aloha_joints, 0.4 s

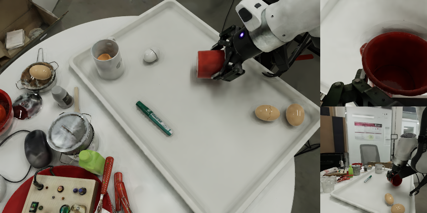R joints 49 53 -33 -144 25 193 46, 453 -57 58, 23 -43 -87, 68 71 -17, 83. Camera 841 148 596, -30 -34 -89, -74 67 0
[0.864, 0.925, -0.567, -2.517, 0.434, 3.372, 0.803, 0.95]

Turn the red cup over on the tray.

[0.828, 0.928, -0.539, -2.504, 0.434, 3.380, 0.806, 1.00]
